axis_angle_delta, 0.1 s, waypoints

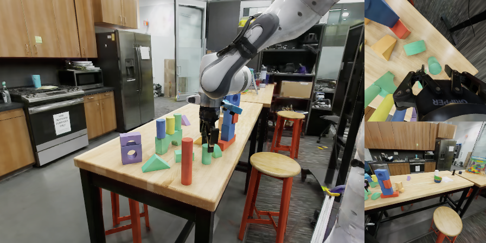R 475 -50 68, 0 0 -100, -79 61 -1, 67. Camera 88 582 399, 60 -74 -30, -77 -63 1

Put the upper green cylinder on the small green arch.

position: 0.0 0.0 -1.1; rotation: 0.54 0.65 0.54 0.4; gripper: 1.1
